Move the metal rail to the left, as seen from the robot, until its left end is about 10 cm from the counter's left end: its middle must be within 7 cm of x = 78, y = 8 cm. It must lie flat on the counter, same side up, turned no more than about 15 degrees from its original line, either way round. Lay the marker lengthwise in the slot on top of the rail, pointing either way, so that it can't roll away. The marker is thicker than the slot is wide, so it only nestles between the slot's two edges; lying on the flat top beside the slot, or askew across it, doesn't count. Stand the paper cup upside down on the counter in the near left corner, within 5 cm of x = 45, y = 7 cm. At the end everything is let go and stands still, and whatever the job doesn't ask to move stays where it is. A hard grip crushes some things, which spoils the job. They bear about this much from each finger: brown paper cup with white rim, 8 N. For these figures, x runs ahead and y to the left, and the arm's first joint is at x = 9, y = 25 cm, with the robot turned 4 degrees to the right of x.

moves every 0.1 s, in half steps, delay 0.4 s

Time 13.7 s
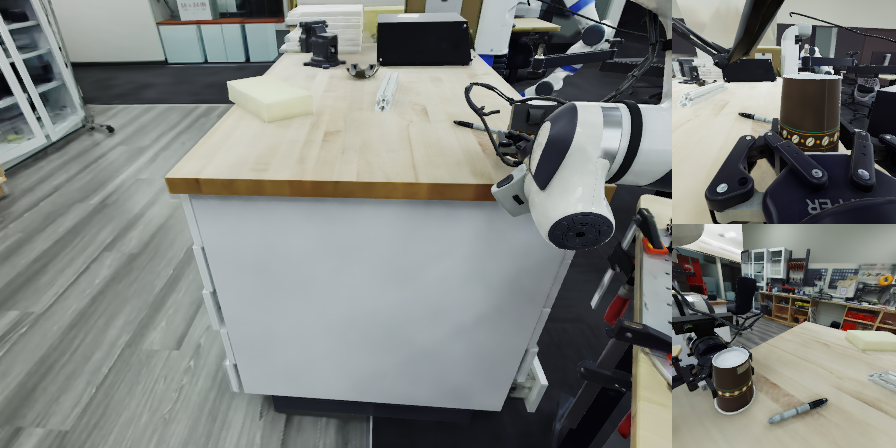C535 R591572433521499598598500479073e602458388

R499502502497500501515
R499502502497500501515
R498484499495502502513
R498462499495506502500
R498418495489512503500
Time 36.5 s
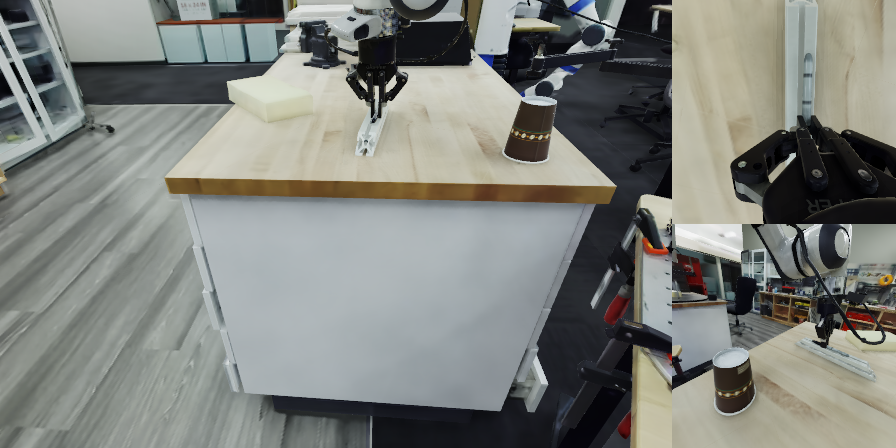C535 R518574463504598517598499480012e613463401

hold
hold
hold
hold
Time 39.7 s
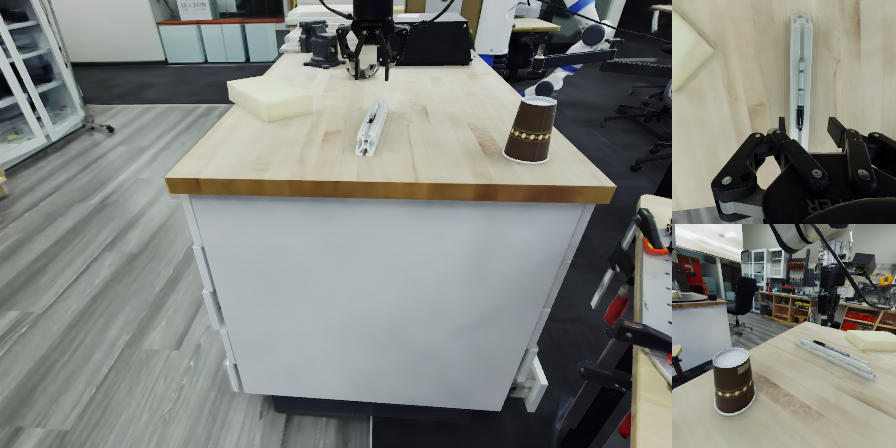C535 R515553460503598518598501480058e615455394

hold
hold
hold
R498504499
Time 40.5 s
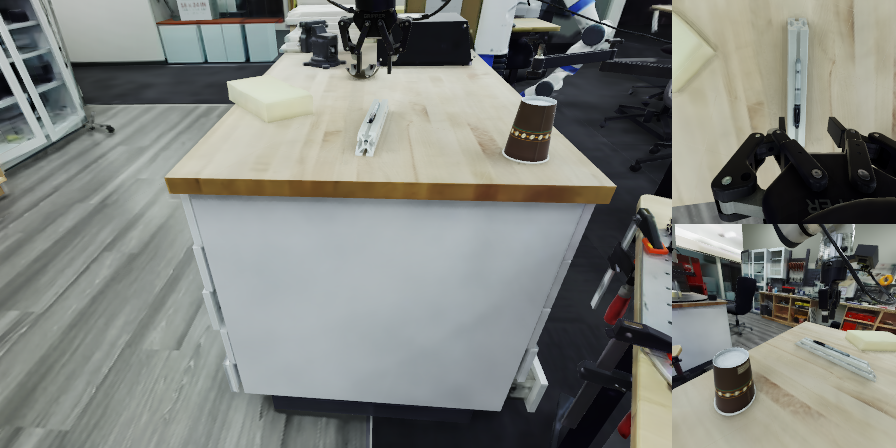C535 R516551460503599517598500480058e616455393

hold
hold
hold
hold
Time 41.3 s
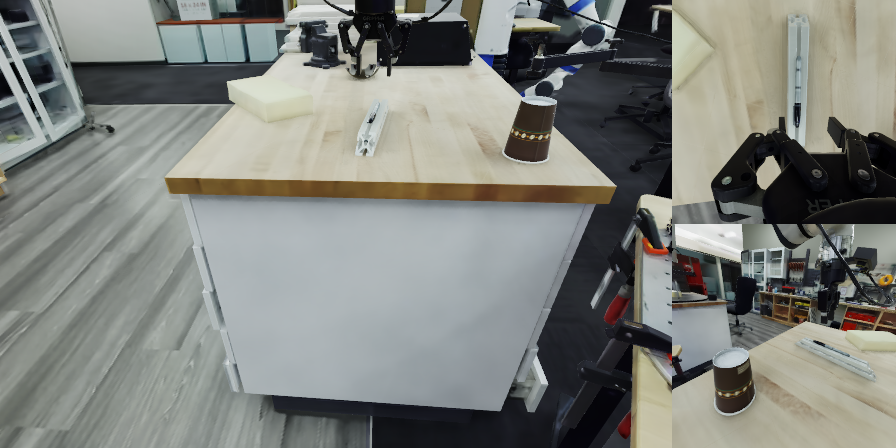C535 R516552459503599516598500480058e616455394

hold
hold
hold
hold
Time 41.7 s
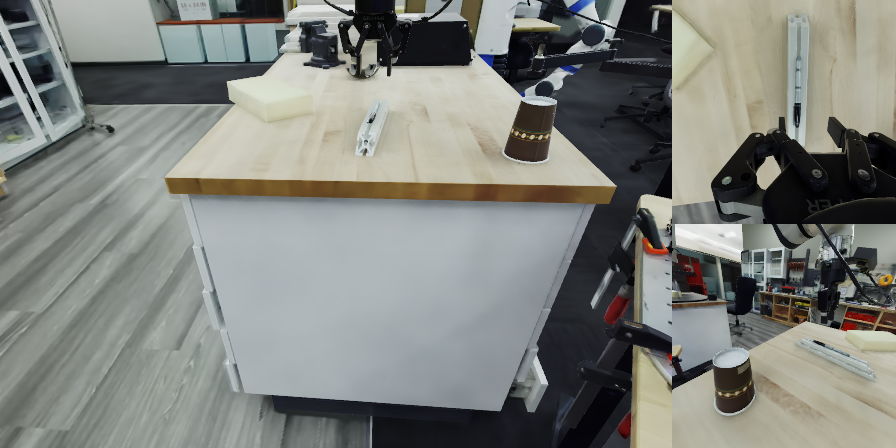C535 R516552459503599516598500480058e616455394

hold
hold
hold
hold
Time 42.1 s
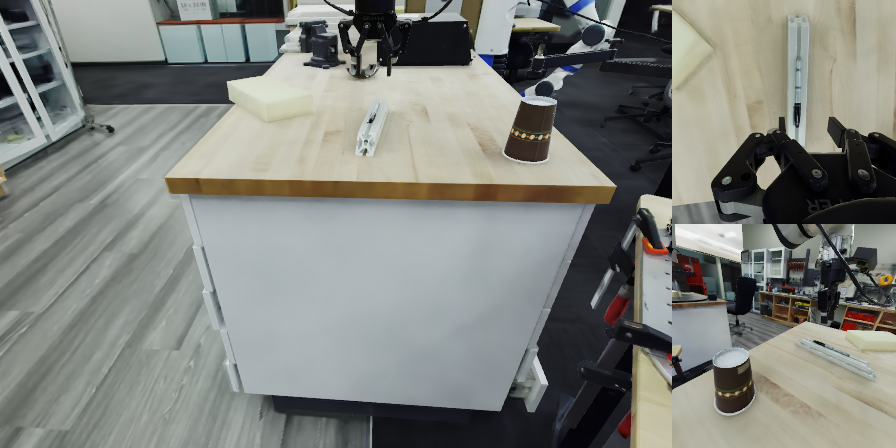C535 R516552459503599516598500480058e616455394

done
